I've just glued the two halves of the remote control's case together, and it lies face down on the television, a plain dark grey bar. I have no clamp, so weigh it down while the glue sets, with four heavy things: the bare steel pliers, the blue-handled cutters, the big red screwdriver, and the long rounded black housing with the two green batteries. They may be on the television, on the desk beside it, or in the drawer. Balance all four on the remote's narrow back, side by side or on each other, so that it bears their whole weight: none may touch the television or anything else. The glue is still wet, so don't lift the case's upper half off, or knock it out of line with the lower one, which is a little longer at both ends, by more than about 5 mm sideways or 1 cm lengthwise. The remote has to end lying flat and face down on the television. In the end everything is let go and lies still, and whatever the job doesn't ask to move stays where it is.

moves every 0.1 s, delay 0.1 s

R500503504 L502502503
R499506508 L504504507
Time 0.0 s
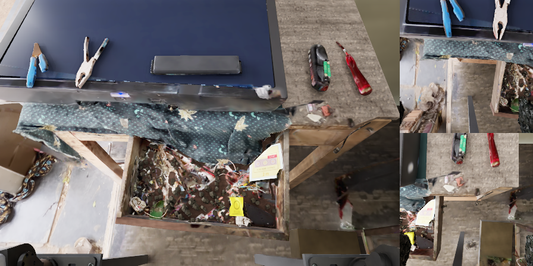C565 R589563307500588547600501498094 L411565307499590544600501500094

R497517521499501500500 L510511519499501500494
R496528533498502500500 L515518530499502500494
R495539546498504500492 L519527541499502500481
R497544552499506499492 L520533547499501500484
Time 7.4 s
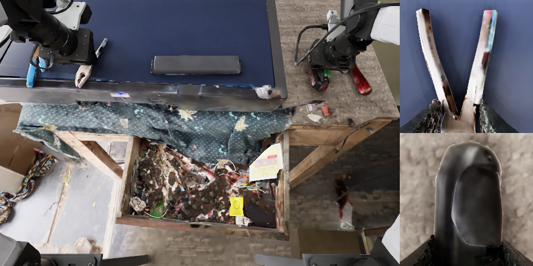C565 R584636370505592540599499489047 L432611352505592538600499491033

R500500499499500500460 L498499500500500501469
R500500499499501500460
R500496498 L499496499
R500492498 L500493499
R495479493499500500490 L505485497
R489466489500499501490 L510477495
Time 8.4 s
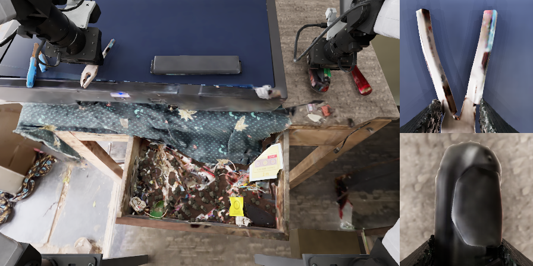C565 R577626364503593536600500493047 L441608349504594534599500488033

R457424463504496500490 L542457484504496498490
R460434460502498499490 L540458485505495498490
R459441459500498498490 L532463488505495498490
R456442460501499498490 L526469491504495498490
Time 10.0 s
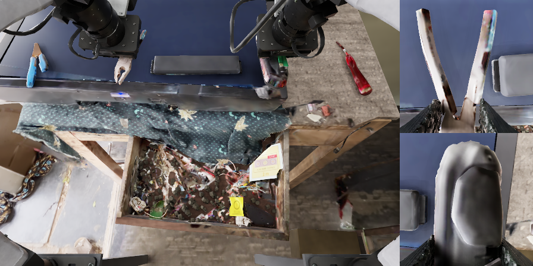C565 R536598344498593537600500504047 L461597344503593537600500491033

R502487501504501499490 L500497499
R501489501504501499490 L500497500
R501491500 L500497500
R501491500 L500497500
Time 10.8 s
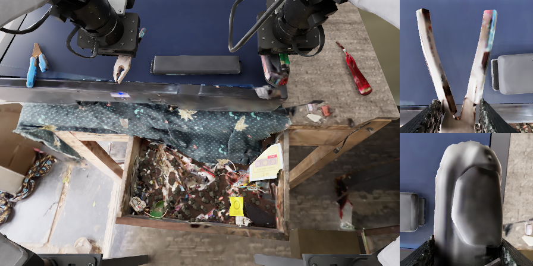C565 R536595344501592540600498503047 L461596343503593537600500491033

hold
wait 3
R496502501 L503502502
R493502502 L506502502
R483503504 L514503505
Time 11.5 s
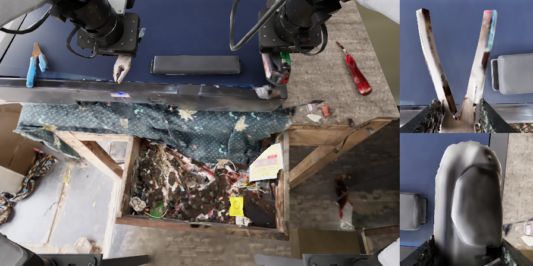C565 R536594344500591540600499503047 L461596343503593537600500491033

R475505505 L521505507500501500490
R468512506 L527510509
R466524506495501498490 L529520510497500501490
R468531506492502497490 L527527510495499502490
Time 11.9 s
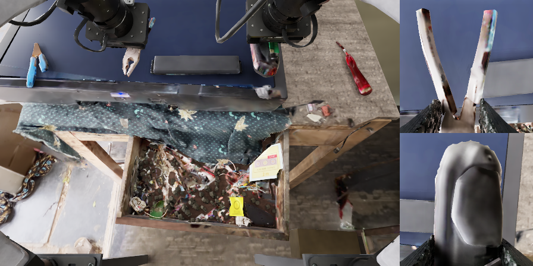C565 R526589346496589546600502504047 L469592345507590542599498488033

R473531505492503496490 L523528509494499503490
R482526503494503496490 L516524507495498503490
R487526502494503496490 L510523506496498503490
R491527502494503496490 L506525505496498503490
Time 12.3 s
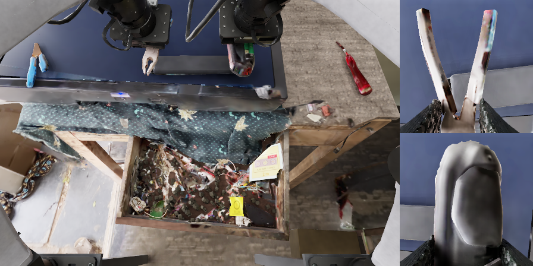C565 R517591347496590544600502503047 L476594347507591541599498488033

R491528505495502496490 L505526506496498503490
R495532503494501496490 L504527506496499503490
R497533503494501495490 L504526506496499502490
R499531503495501496490 L503525506497499502490
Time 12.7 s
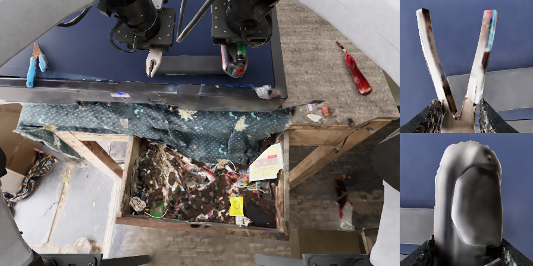C565 R515593348497590544600502502047 L477597348506592540599499488033

R499531503495501496490 L502525506497499502490
R499531503495500496490 L502526506497499502490
R499533503495500496490 L503528506497499502490
R499534503495500496490 L503529506497499502490
R499535503495500496490 L502530506497499502490
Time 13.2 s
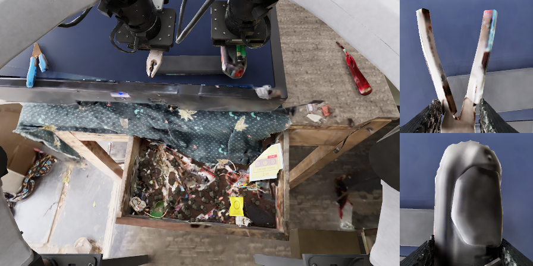C565 R515594348497590544600502502047 L477597348506591540599499488033

R499535502495500496490 L502530505497499502490
R499534502495500496490 L501530504496499502490
R499532502496500496490 L501528504496499502490
R499530502496500497490 L501527504497499502490
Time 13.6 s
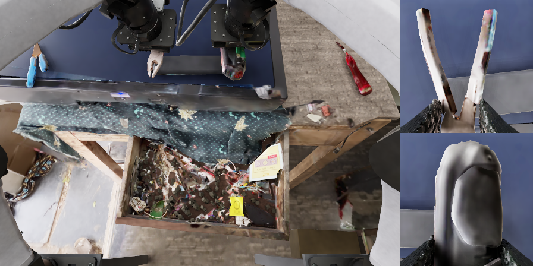C565 R515595348498590543600502501047 L477597348506591540599499488033

R500529502496500496490 L501527504497499502490
R499527502496500497490 L501525503497499502490
R499524502496500497490 L500516502
R500519501497500497490 L500505502
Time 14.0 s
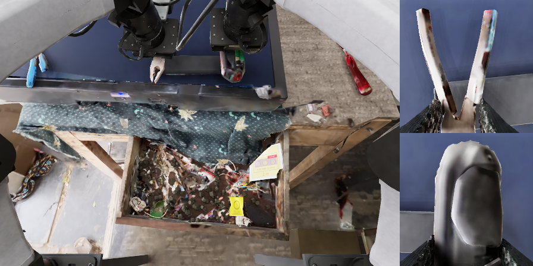C565 R515600349499591541600500501047 L477605349504593537599500489033

R500511500 L500498501
L500497500
R500497500 L499497499
R500497500 L499497499
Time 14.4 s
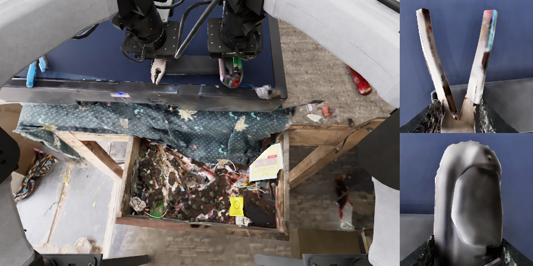C565 R515603349501592540600498501047 L477605349504592538599500489033

R501498499 L499498499
R501498499 L499498499
R501498499 L499497499
R501498499 L499498499
R500498499 L499498499
R500498499 L499498499
R500497500 L499498499
R500497500 L500498499
R500497500 L500498499
R500497500 L500498499
R500497500 L499498499
R500498500 L499498499
R500498500 L499498499
R500498500 L500498499
R500498500500500501514 L500498499500500500514
R500498500500500501509 L499498499500500500509
R500498500500500501508 L499498499500500500508
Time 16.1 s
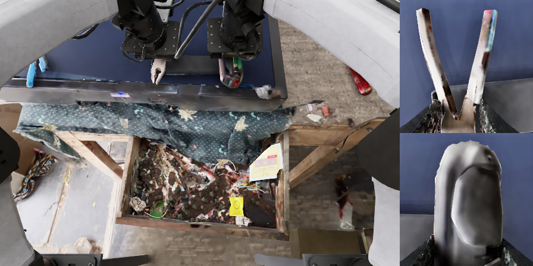C565 R515603349501592540600498501057 L477605349504592538599500489043

R500498500
R500498500
R500498500
R500498500
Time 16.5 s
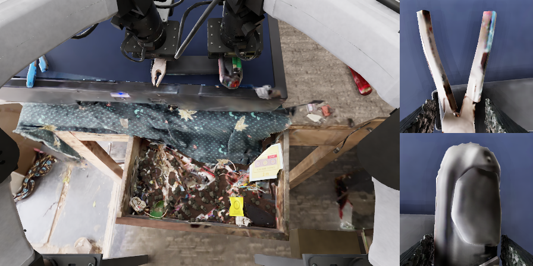C565 R515603349501592540600498501056 L477604349504592538599500489042

R500494499 L500497498
R500491498 L500493497
R501481495 L494484494
R503474491 L489474492499499500500
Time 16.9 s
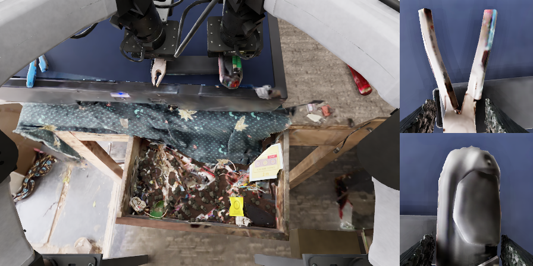C565 R515601349500591541600499501056 L477604348503593537599501489042

R513469488 L474467491499497500500
R523468485497499499500 L462466491499496499500
R542477486495498498500 L444476490497494500508
R556482489495497498500 L434486489496493500508
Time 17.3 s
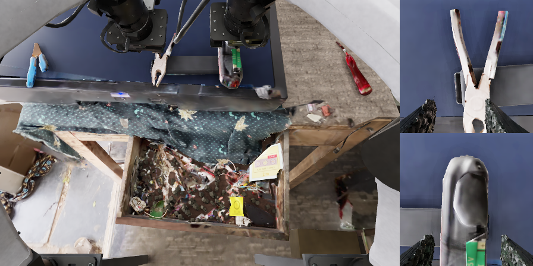C565 R518592347500591542600500502056 L467592347502592539600500495044

R568496493495496498500 L433500486493495501514
R571511493493494498500 L436508485492496501509
R565522497494492499494 L439510488492498500512
R560525503496490500494 L440510489493498499508
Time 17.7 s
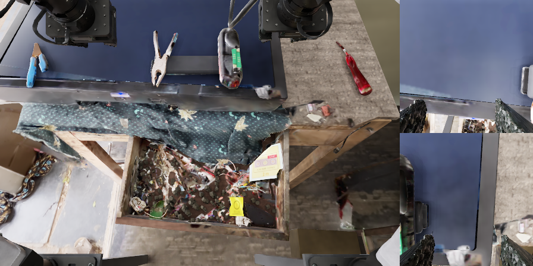C565 R543591346503593537600497499053 L443590343496593536600502506061

R558525506498489501494 L440510490493498498508
R557524508499489502500 L440510490494498498500
R558524509500489502500 L443512491494499498500
R558526509500489502500 L445514491494500498500
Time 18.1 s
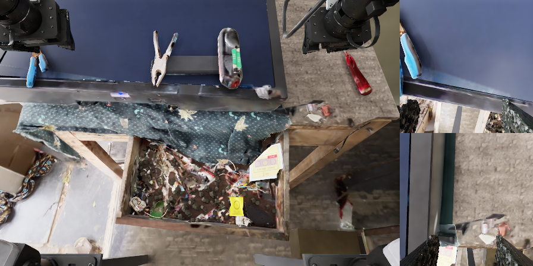C565 R566599347504594533600495502048 L420591341492594532599503515068

R557528508499489502500 L455516494495501497500
R555529508499488502500 L464517496495502497500
R553533509499488502500 L480516498496504497500
R552542509497488502500 L491516501497505496500
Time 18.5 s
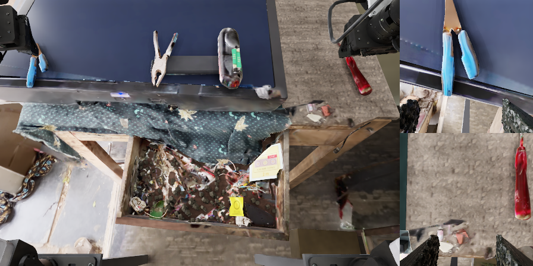C565 R588602349503594535600494505048 L405592339490595530598504519068

R549551509495489502500 L500516503497505496500
R546554508494489502500 L503515504498504496500
R536546509495490503500 L503514504498503496500
R528537511498491503500 L503514504498503496500
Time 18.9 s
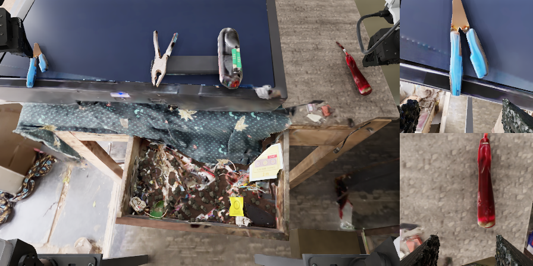C565 R606615350503596529599494509048 L404593339491595529598504517068

R515526512500492503500 L503513505498502496500
R507521511501494503500 L503513505498502497500
R500517508500495504500 L502512505498502497500
R498516507500496504500 L501512504498501498500
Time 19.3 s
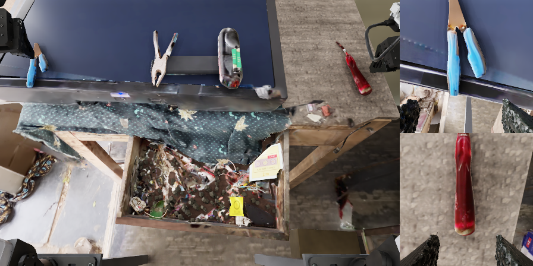C565 R611618352503595530599493512048 L405594339493595529599502515068

R496515506499496504500 L500510503
R497516505499497504500 L500505502
R496516504499497504500
R496516503498497505500
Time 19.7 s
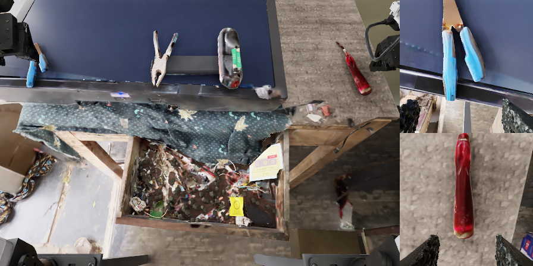C565 R611618353502595531599493513048 L405597340495596527599501515068

R497514502498497504500
R498508501499498503500
R499502500
hold
